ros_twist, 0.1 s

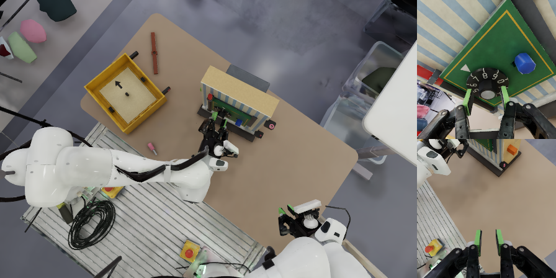R 424 -386 307, 20 48 -86, 81 -58 -14, 23. L 572 -5 193, 93 30 -20, 11 -76 -64, 46. Camera 361 -111 1267, 11 8 -99, 59 -81 0

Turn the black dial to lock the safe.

right_twist: {linear: {x: 0.000, y: 0.000, z: 0.000}, angular: {x: 0.00, y: 0.00, z: 0.00}}
right_gripper: {position: 0.023}
left_twist: {linear: {x: 0.023, y: 0.012, z: -0.008}, angular: {x: 0.00, y: 0.00, z: 0.00}}
left_gripper: {position: 0.046}
